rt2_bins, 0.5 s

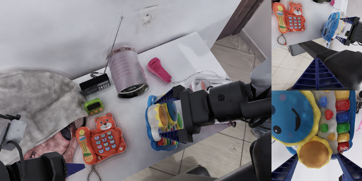R 277 83 193, 27 71 -65, -92 38 3, 89. L 236 306 303, 2 -57 -82, 1 -82 57, 3. Camera 186 199 746, 33 -15 -93, -42 -91 0

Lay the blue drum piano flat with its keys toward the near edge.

0 131 113 136 127 130 139 137 128 128 129 128 127 128 249
